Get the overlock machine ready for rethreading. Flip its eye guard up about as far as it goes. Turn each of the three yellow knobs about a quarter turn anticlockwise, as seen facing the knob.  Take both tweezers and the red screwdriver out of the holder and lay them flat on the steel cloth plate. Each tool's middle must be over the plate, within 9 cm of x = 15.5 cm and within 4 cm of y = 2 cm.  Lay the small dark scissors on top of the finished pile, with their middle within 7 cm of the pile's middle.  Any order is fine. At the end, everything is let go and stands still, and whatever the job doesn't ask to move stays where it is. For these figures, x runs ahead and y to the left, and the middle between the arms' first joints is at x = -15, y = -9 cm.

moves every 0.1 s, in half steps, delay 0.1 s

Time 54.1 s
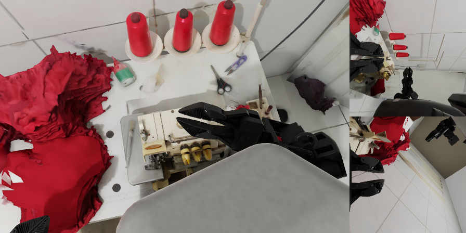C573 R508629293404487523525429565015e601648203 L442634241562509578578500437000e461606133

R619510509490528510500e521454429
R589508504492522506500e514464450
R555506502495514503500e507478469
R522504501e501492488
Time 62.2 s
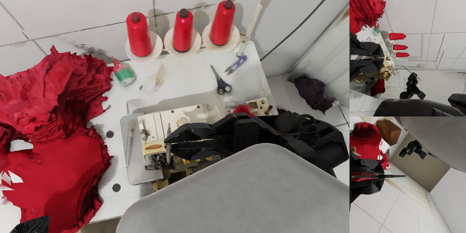C573 R496619273402491484492439579008e604650217 L442634241562509578578500437000e461606133

R380530450502460482493e428526607
R381534436506458475493e427516612
R387542422511456470493e424504616
R399552413518454465493e422490617
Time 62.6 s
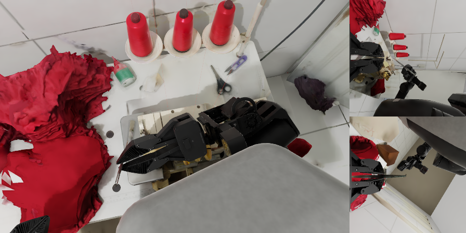C573 R473627262410507458462442572008e591655237 L442634241562509578578500437000e461606133

R416568411522454458493e422478617
R435582417527458453493e424466614
R457596430534462450493e428454607
R479608450538466449493e432446599
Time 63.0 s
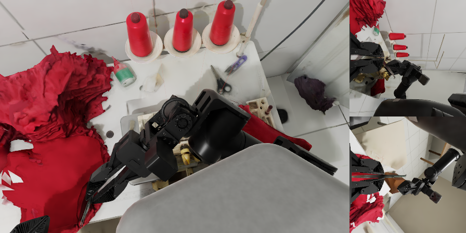C573 R458643246433540438427451547008e576650259 L442634241562509578578500437000e461606133

R500614475543472448493e438438590
R516616502547480447493e442432581
R529608525549484450493e446430572
R538598548546488453493e453430561
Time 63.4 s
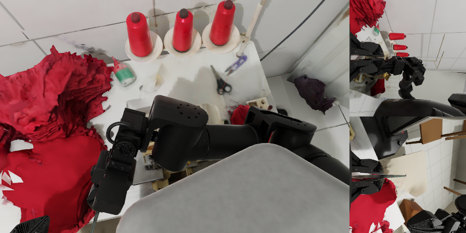C573 R458666242465577446406472521008e564639276 L442634241562509578578500437000e461606133

R542584567545494457493e459434552
R542568575543498463493e466438541
R539550573538500470493e472446533
R534538567532500477493e478454526
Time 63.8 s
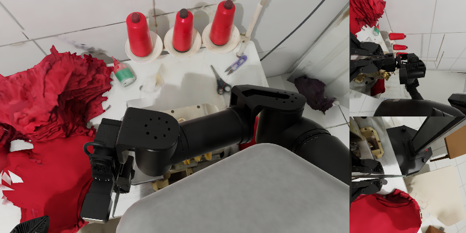C573 R467681255492595471401495513008e556627285 L442634241562509578578500437000e461606133

R526524555524500483493e483466519
R515512534515500489493e490480510
R505504515505502495493e495490505
R501500504
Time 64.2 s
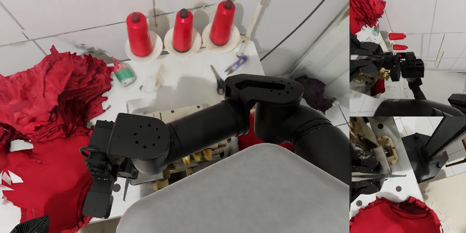C573 R471686263502599484401504513008e553621289 L442634241562509578578500437000e461606133

hold
hold
hold
R502506500
R502510500
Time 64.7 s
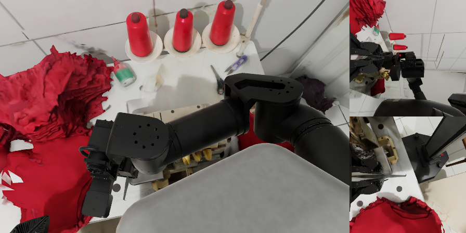C573 R471686264502599485401504514008e553620289 L442634241562509578578500437000e461606133

R502514500e500482510
R504516501e499478512
R504508507
R503506505
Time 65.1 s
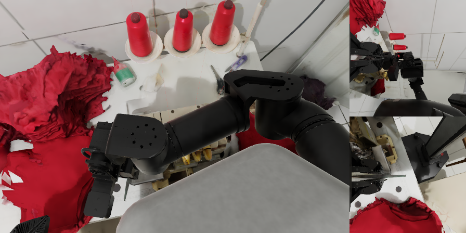C573 R471688263502599484401504514008e553618290 L442634241562509578578500437000e461606133

R501508502
R501508502
R502506500500500500514e499488506
R502504500500500500509e499488506
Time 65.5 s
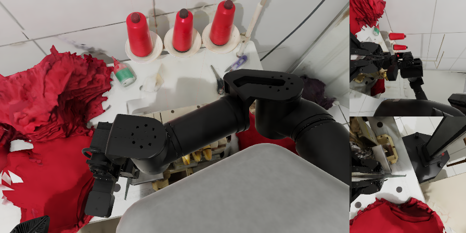C573 R471689263502599484401504514008e553618290 L442634241562509578578500437000e461606133

R503500505502500500507
hold
hold
hold
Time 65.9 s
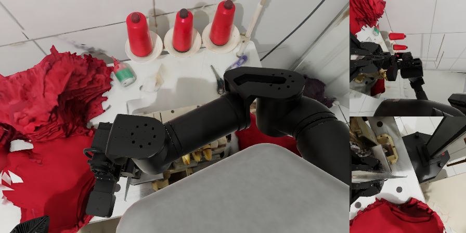C573 R471689264501599485401504514016e553617291 L442634241562509578578500437000e461606133

hold
R500492500
R498484500
R494478499
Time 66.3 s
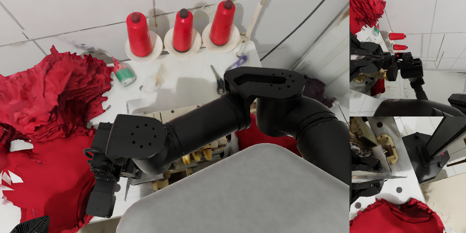C573 R472689264502599485401504514016e553616291 L442634241562509578578500437000e461606133

R492476500
R494482499e493490503
R496490499
R496496499
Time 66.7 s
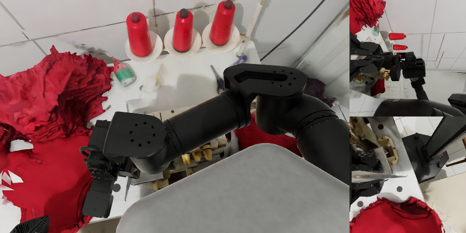C573 R471686264502599485401504514016e552615292 L442634241562509578578500437000e461606133

hold
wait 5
R499498496498498501500e500506498
R494490482491496504500e505514495
R487478466483496510500e514524491
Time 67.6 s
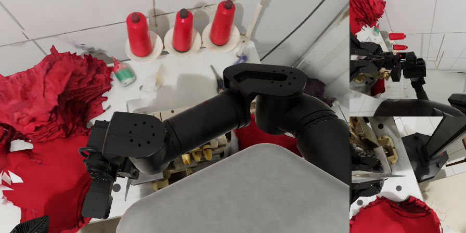C573 R470685263501599484401503512016e552615291 L442634241562509578578500437000e461606133

R482464453474494516500e523534489
R478448444468490523500e532544485
R477432448464490531500e540552478
R482418455461492536500e548558472
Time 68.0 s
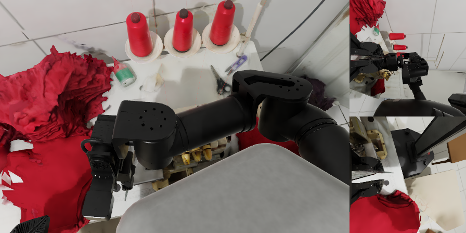C573 R466676253490593466401491506016e557622289 L442634241562509578578500437000e461606133

R488406471462494540500e555562466
R497400487465496545500e559562458
R511398507468500550500e567562452
R529402527474504551500e573560443
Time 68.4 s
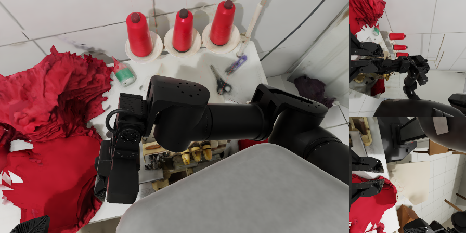C573 R464656248467575443407463506016e568633282 L442634241562509578578500437000e461606133

R545412543482508551500e576556438
R564424554488510551500e577550432
R579438559495514546500e580542428
R589452560501516541500e581532426
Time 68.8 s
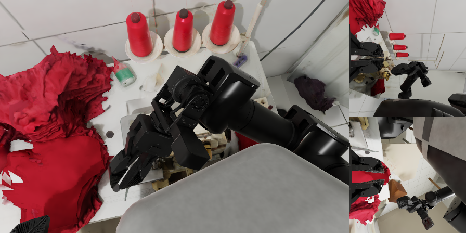C573 R474638256441551438427433514016e583644270 L442634241562509578578500437000e461606133

R597464553508516537500e579524426
R600476546511518531500e575516425
R601484536515518526500e572508428
R595492524518516519500e565502433
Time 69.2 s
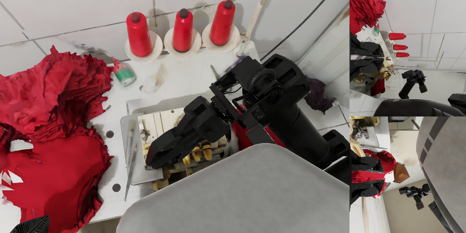C573 R493630266423537448449415515016e597648256 L442634241562509578578500437000e461606133

R585496515519512515500e556496443
R572498508516510510500e548492452
R558500505513508505500e540492460
R543500500511506505500e530492470
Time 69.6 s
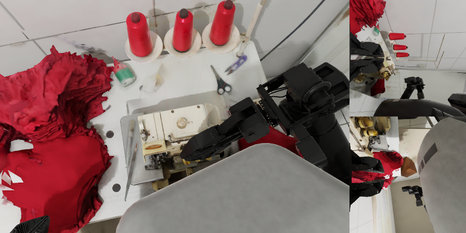C573 R509629269416534458459409508016e608647246 L442634241562509578578500437000e461606133

R527502498508502502500e519494482
R513504497e508498492
R502502499
hold
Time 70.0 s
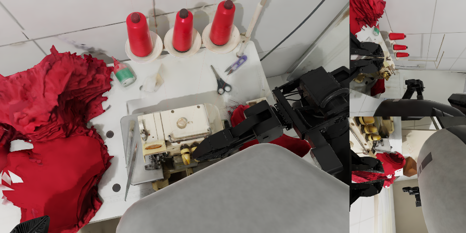C573 R513629269415535461461408504016e611647243 L442634241562509578578500437000e461606133

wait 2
R500502508493504503500e500502490
R504502536472518508500e500506471
R513510579445536516500e500510447
R535532623423554523500e501510426
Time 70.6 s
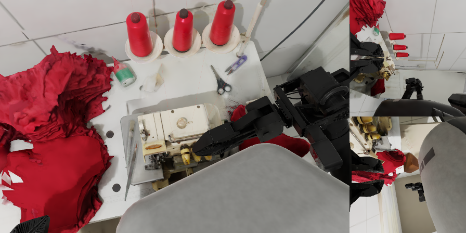C573 R513628274410526464466408519016e611647239 L442634241562509578578500437000e461606133

R570570660407570528500e498508409
R619622677401584528500e499502397
R673676667400594526500e499494391
R721724627403598519500e499486391
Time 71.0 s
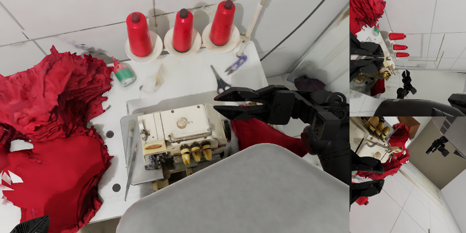C573 R531643307401495509510438578016e610648223 L442634241562509578578500437000e461606133

R646650554443558507500e499488434
R655652515450556505500e499484440
R695672502446568504500e498480436
R644642482457546500500e499484451
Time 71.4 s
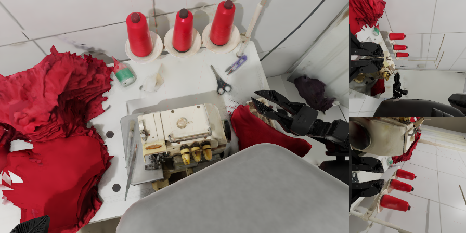C573 R566677320418503558556478580016e610646208 L442634241562509578578500437000e461606133

R610598470471534500500e500486465
R589570480480528499500e500490475
R559556475484518498500e499492479
R512512493
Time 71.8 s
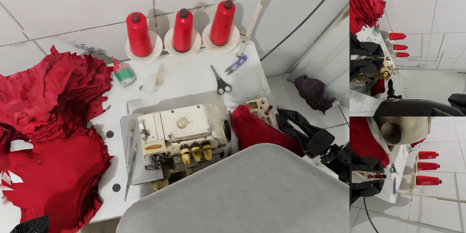C573 R587697316434517573574494567016e610643201 L442634241562509578578500437000e461606133

hold
hold
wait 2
R498502501500500498506
R494504507503498497506
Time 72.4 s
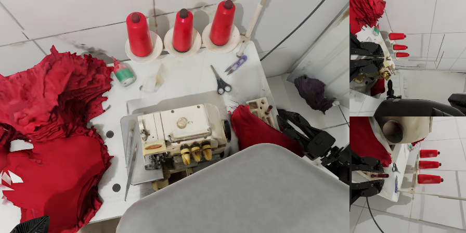C573 R588698315435517574575494566016e610643200 L442634241562509578578500437000e461606133

R489506514503498497511
R486510517503500497508
R484510517502500499506
R484512517e504504519
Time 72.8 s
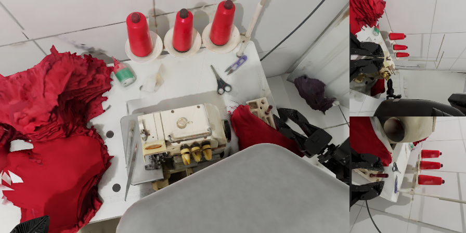C573 R586699318435518574574491567026e609645202 L442634241562509578578500437000e461606133

R485510519e508504520
R486510517
R486508517
R488510518
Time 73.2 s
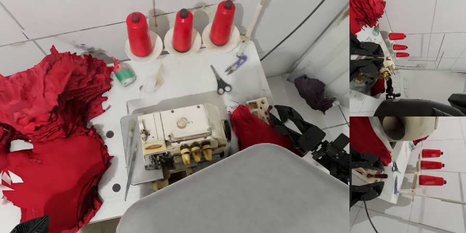C573 R583701321435517574574491567028e609646205 L442634241562509578578500437000e461606133

R491508510500500500472
R497504503500500500472
R500502500500500500481
R500502502498500500488
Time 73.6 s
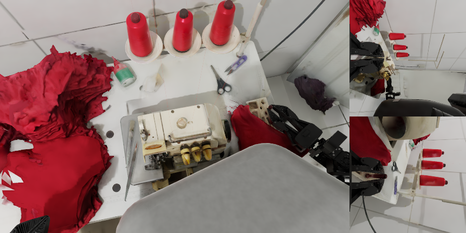C573 R582702322435517574574490567013e609647207 L442634241562509578578500437000e461606133

R500500502498500500488
R500500500500500500488
R498490500
R498480501
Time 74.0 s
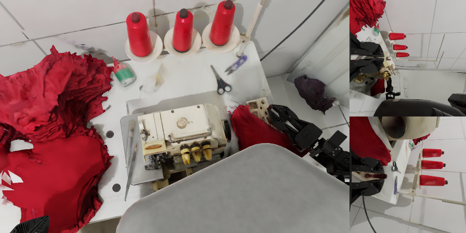C573 R582702323435517574574491567013e609646206 L442634241562509578578500437000e461606133

R498470501
R498468501
R498468501
R498468501
